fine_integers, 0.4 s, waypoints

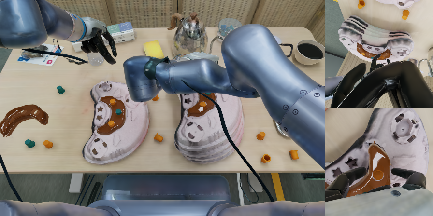R 446 -98 142, -1 -2 -100, 86 -52 1, 42, tips 1 95 119, -10 128 143, -19 80 94, -33 81 77, -49 81 65. L 438 148 253, -17 -68 -72, 95 9 -30, 38, tips 15 93 117, 36 124 139, 34 77 90, 45 78 69, 61 79 61. Camera 4 4 700, 52 1 -86, 1 -100 -1
44632,-9821,14152,27229,15362,-246,4229,130,9459,11940,-977,12813,14254,-1930,8023,9368,-3331,8118,7701,-4865,8076,6497,43844,14838,25335,16663,20538,-9713,3773,1512,9261,11688,3620,12384,13940,3378,7709,8963,4473,7825,6921,6097,7859,6059

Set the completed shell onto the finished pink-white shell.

44285,-14305,17445,26384,18445,942,4862,143,9514,11854,-985,12661,14222,-1930,8024,9368,-3331,8118,7701,-4865,8076,6497,41459,7443,18850,16813,20517,-9659,4386,1505,9273,11668,3619,12358,13934,3378,7709,8963,4472,7825,6919,6097,7859,6059
